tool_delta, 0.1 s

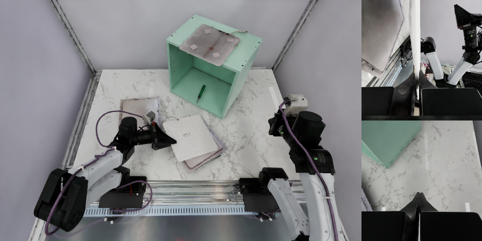R 357 614 369, 0 42 91, 100 1 0, 0. L -31 693 313, 95 21 24, 20 -98 9, 4. Camera 838, 0 86 51, 100 0 0

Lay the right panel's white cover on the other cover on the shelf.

L499504499497500502496
